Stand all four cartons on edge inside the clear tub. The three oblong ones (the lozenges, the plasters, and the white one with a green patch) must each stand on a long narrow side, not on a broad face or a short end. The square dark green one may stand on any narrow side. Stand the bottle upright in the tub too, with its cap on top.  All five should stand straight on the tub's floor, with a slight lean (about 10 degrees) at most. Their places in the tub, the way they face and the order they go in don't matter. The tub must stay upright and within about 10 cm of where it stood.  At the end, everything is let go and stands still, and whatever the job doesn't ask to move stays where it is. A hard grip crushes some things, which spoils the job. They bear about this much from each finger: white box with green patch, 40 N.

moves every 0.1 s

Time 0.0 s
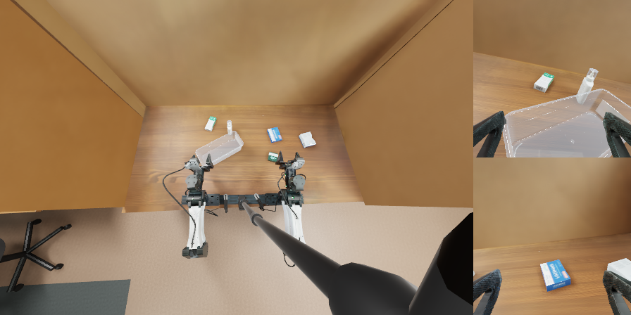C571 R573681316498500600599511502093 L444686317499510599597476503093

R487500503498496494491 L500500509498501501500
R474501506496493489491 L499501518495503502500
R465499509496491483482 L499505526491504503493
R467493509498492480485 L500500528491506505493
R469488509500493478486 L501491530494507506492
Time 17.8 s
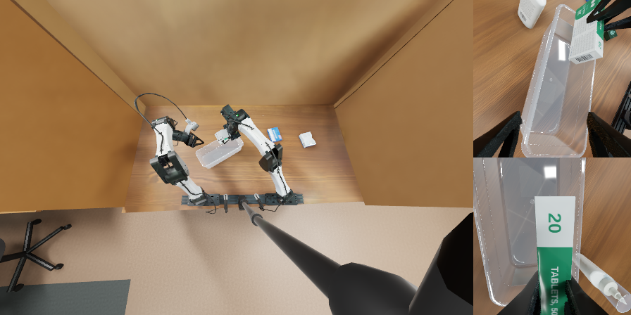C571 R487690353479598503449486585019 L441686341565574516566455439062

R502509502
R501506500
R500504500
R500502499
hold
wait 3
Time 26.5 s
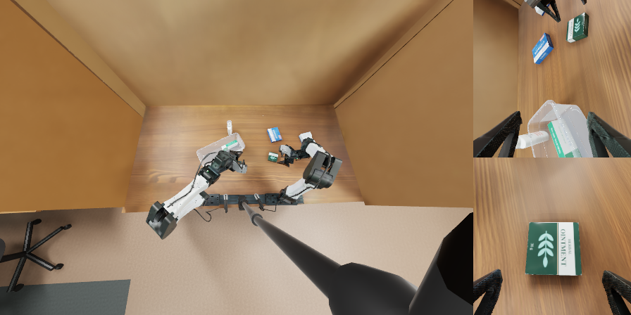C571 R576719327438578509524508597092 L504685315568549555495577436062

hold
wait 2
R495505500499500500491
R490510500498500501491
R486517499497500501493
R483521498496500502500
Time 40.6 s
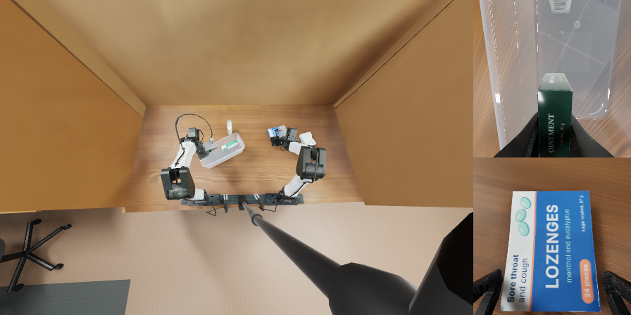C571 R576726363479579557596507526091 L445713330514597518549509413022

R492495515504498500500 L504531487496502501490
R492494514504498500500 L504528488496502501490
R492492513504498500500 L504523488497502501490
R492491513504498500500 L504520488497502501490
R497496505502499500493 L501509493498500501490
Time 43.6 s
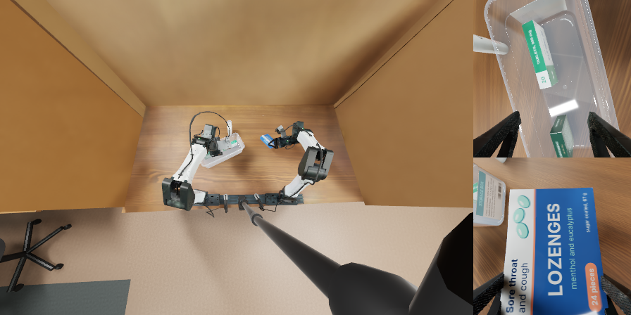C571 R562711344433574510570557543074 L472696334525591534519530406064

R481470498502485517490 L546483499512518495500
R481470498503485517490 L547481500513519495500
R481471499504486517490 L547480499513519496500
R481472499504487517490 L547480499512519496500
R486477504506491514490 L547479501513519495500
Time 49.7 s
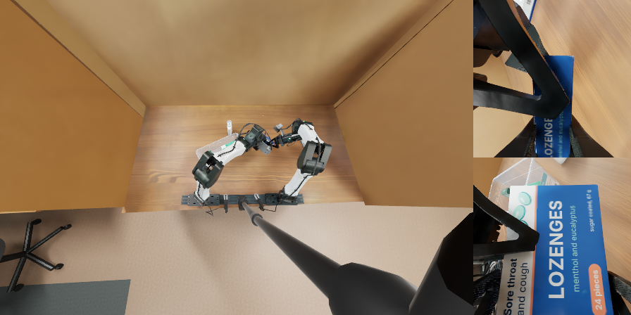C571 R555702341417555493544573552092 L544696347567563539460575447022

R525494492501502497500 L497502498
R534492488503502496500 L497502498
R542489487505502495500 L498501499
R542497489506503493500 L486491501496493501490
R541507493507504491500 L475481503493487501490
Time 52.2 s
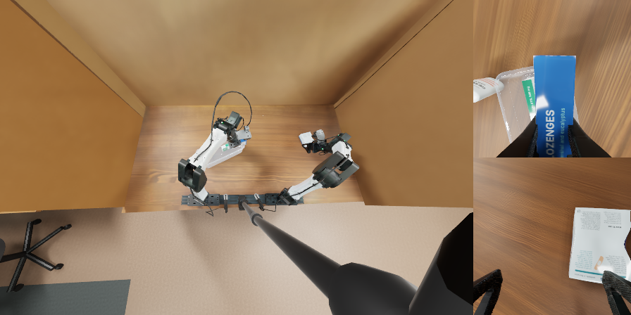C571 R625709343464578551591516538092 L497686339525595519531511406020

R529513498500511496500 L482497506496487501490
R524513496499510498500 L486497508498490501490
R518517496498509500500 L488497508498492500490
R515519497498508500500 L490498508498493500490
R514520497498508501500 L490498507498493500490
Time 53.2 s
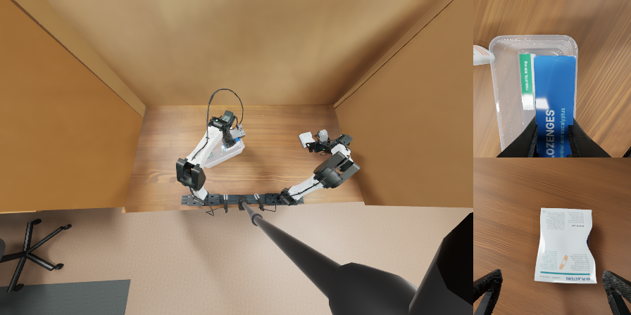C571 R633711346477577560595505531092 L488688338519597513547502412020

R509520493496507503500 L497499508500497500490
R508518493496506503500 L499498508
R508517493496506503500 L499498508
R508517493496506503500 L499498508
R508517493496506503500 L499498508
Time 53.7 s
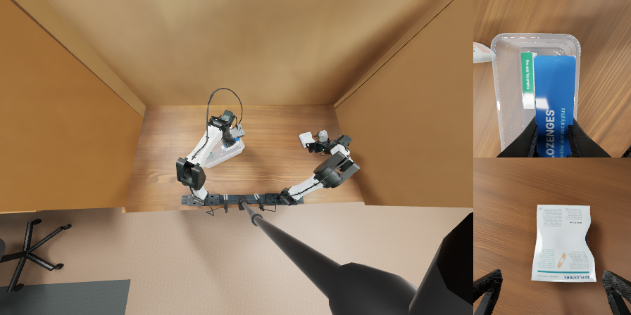C571 R634713346478577559596506529092 L488688339519597513549502413020

R506514494496505503500 L499498506
R504508496497503502500 L499499504
R502503499 L500500502
hold
hold
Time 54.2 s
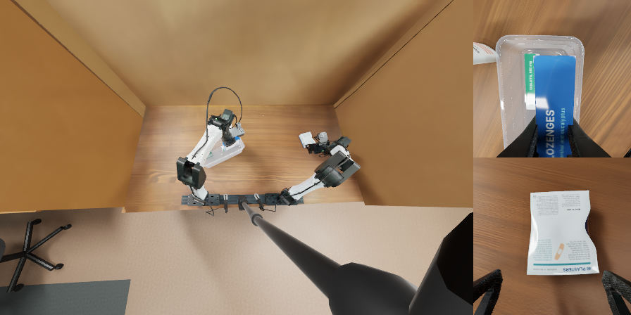C571 R635716344478579558596509525092 L488688340519597514549502413020

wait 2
R507495508502497499500 L498514499499502502490
R514491515504494498500 L497529498498504504490
R506502517503494498500 L496542496498504504490
R494513516502495499500 L494552491496503505490
R488519515501496500500 L493552490496503505490
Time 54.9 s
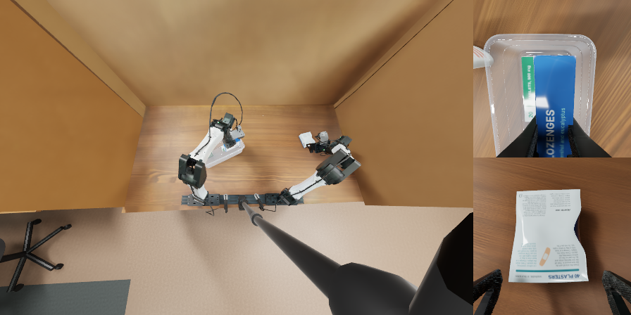C571 R638719347478579557596508526092 L488698341519597514548503412020

R486523515500496500500 L493550490497502504490
R484522513500497501500 L494546490497502504490
R486521510 L493543489497502504490
R488515507 L494537489497502504490
R490511506 L493533489497502503490
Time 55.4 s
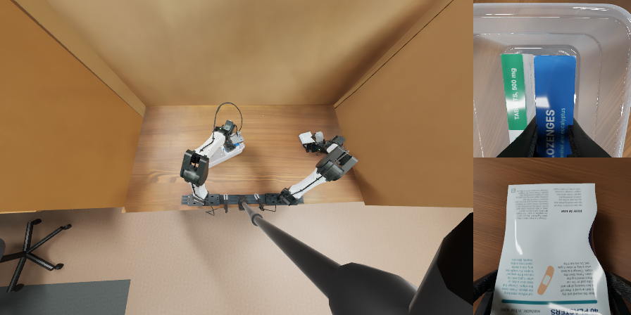C571 R636727351477578558596508528092 L488713341519597513547503412020

R491507505 L494526490498502503490
R491505504 L494522490498502503490
R496502501500499500492 L496510494499500502490
R502501499500500500492 L498504496498499501490
R501501499500500500482 L498504496498499501514
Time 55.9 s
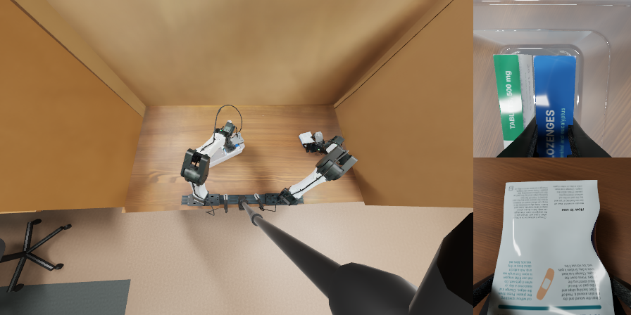C571 R636728351477579557596508527082 L488716341519597514547503412021

R499501500500500500482 L498504496498499501514
R499500501500500500482 L498504497499499501510
R499500501500500500482 L498504497
R499500500500500500491 L498504497
R499500501500500500491 L498504496
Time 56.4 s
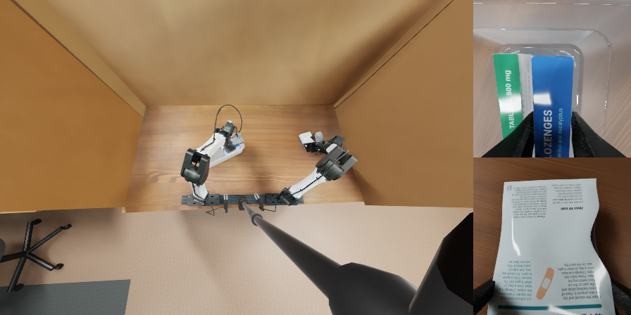C571 R636728351477579557596508527076 L488716341519597514548503412032

R496481504501498499491 L498493498500500500500
R493461508503496497490 L499482499502500499500
R481457505502492499490 L499475500503500499507
R472455503504489499490 L501467504505500498507
R469456506506488498490 L502464506506500498500
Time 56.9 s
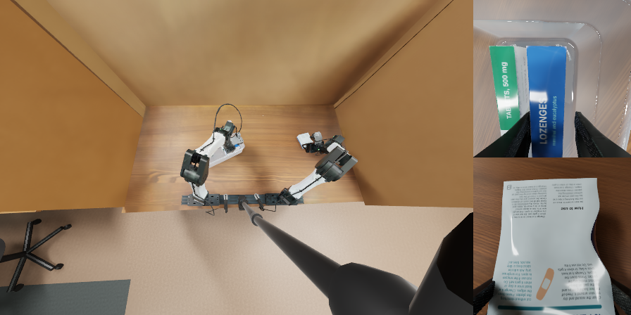C571 R631724348471580552594516529076 L487713339518598511548501412039

R464459504506486499490 L508459503510505499500
R457464499504485501490 L515456498513510500500
R456471494503485503490 L519461495517513500514
R457475492502486503490 L524468493520515499514
R458476492502486503490 L523477491521516499517
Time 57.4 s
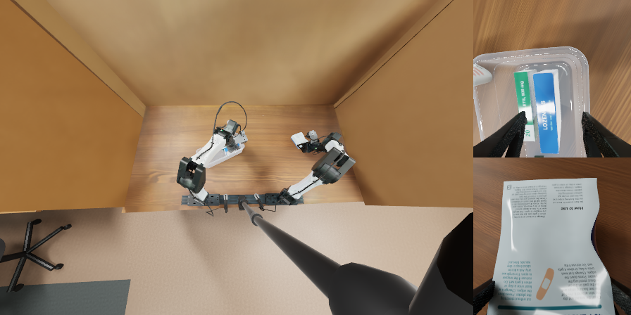C571 R617718345460581544589523540076 L494701340523594526539516409055

R458475492502486503490 L519487484518516502511
R456474493503485503490 L519490483518516503516
R455473493503485503490 L519490483519516502512
R454473493503485504490 L518488484520516502510
R454473493503485504490 L518488484520516503505
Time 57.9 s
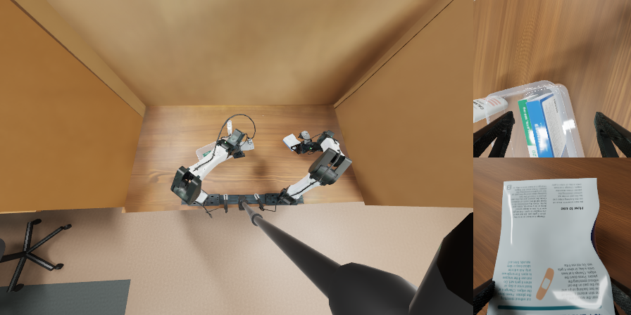C571 R602714341449580531581532550076 L505697335532585543521537410077

R453474492504485505490 L518487484521516503500
R453474491504485505490 L518488484521516503500
R452474491503485506490 L517488484521516503500
R452473491503486506490 L518488484521516503500
R452473491504486506490 L518489484521516504500
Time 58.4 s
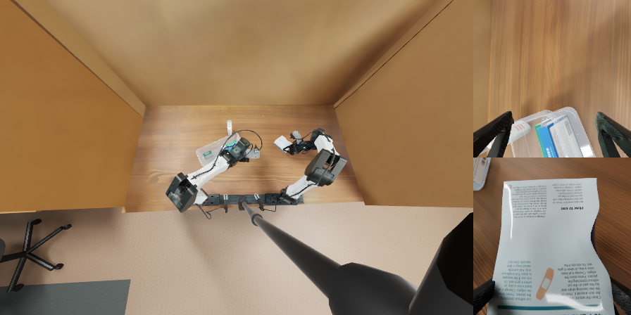C571 R586709337439577518569541559076 L515693330544570556505560420078

R452473491504486507490 L518489485521516504500
R452474490503486507490 L518489486522516504500
R452475489503486507490 L517490486522516504500
R465478493504490506490 L509494488515512504500
R468478493504491506490 L508495489514510504500
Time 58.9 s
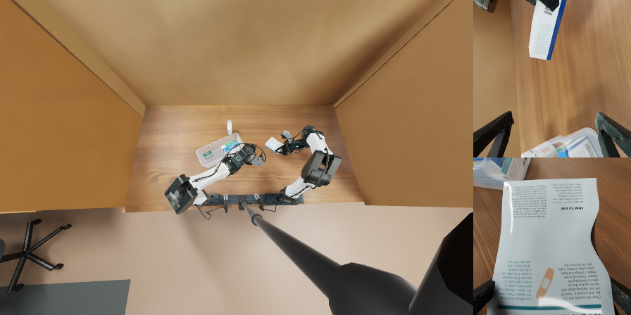C571 R571705334433574505558548566076 L524690326555556562491577437078

R469479493504491506490 L510493491514510502500
R468479493504491506490 L512493490514510502500
R475479495505493505490 L506498491510508503500
R478480495505494505490 L505501492509507504500
R480480496505495505490 L505503494508506503500
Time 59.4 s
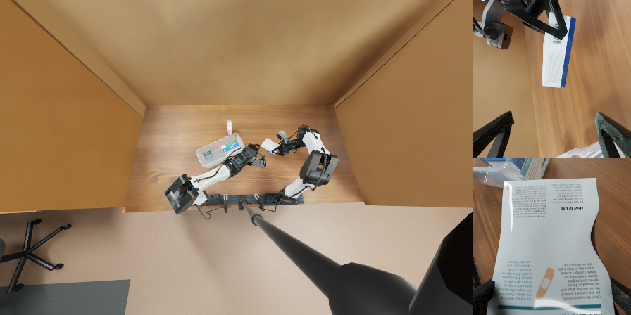C571 R564704333430571499551551569076 L528686326562546564487586450078

R479481496505494505490 L506505494507506503500
R480481496505495505490 L505509494505505504500
R482481496505495504490 L505511493505505504500
R483481496504496504490 L506509493505505503500
R483481496504496504490 L505510493504505504500
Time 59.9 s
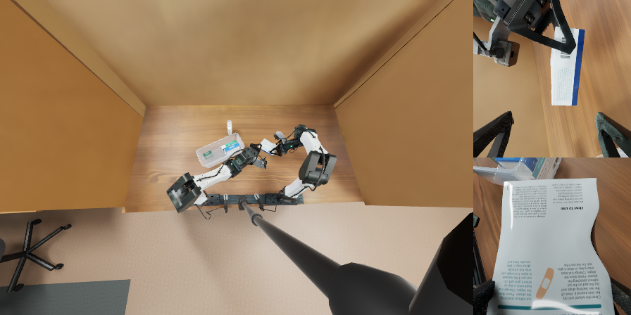C571 R560703331429570495547553571076 L531686326565541564485589458078

R483481497505496504490 L504510493504505504500
R486482499505497504490 L503509493503504503500
R489482499505498504490 L502508492501504503500
R491483499505498504490 L501509491500503503500
R491483499505498504490 L501508491500503502500
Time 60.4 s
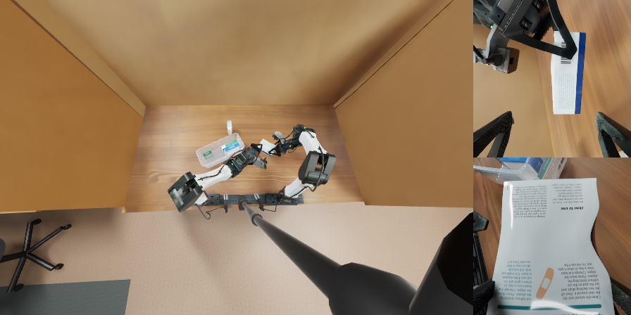C571 R558702331428569494545554571076 L531686327565540565484590461078

R491483500505498503490 L501508491500503502500
R492484500505498503490 L501509491500503502500
R493486501505499503490 L501506493
R495490501504499502490 L501502496
R497495501
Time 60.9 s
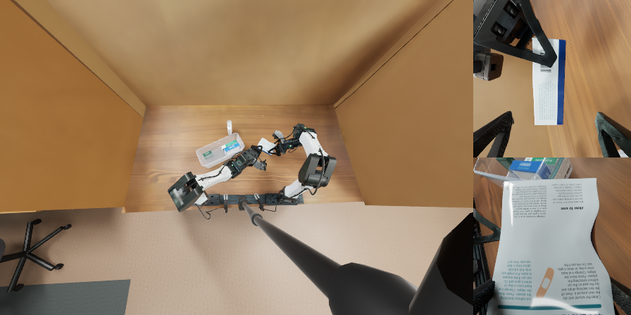C571 R556698331426567496544552573076 L532688325566541563481590461078

R499499501
hold
hold
hold
L504492511501498499500
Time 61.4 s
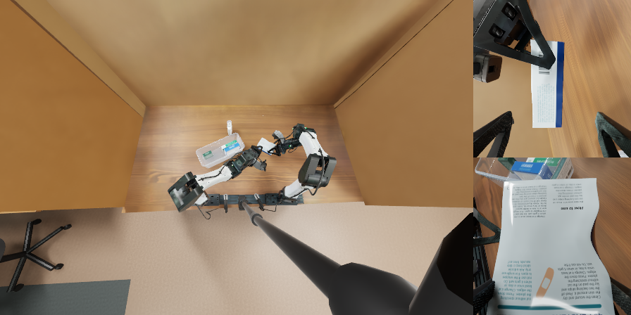C571 R556698331426567496543552574076 L532688325566541563481590461078

L507485521503497498500
L510485526503497498500
L511484527504497498500
L513492529503497498500
L516498530502498498500
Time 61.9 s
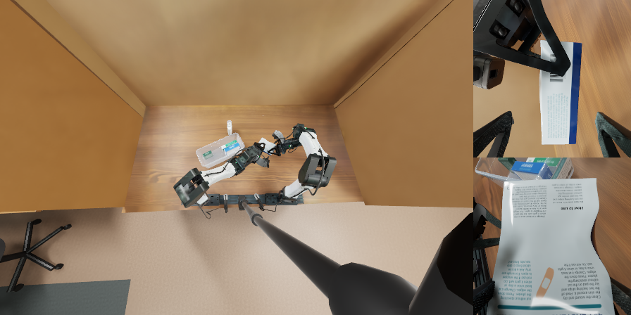C571 R556698331426567496543552574076 L536688330566540564481591462078

L516501528502498499491
L514499526502498499491
L511494522502498498485
L508491519502498497489
L504498508501499499482
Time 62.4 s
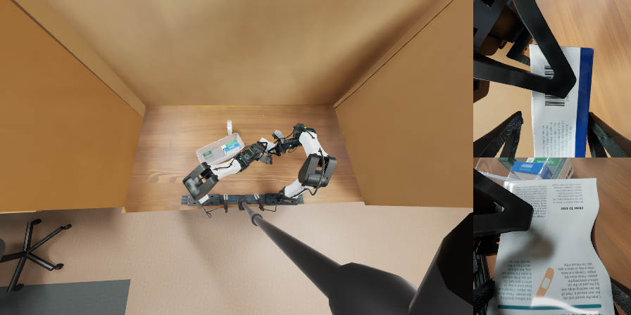C571 R556698331426567496543552574075 L541692335565541564480590462056

L503505499499500501484
L502504499499500501482
L500504501499500501482
L501503501499500500482
L501501501500500500482
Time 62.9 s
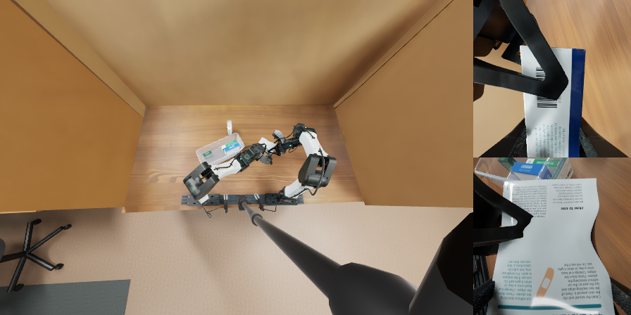C571 R556698331426567496543551574075 L541693335565542563479590462034

L501501501500500500491
L501501501500500500491
R500501499499500500518 L501501501500500500491
R500501499499500500518
R500501499499500500512
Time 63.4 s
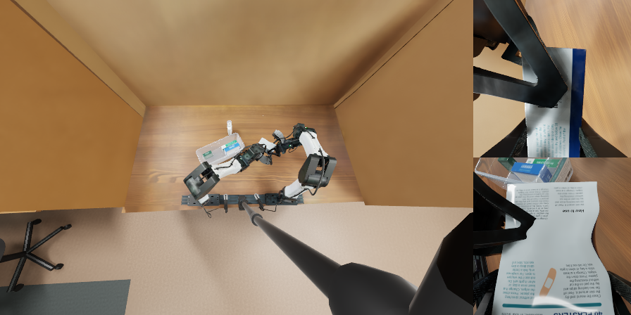C571 R556698331426567496543551574092 L541694335565542563479590462033

L500498502
L500498501
L500498501
R508499500501501499500 L500498501
R516498501502501498500
R521496500503500497500 L500498501
R524495501504500496500 L500498501
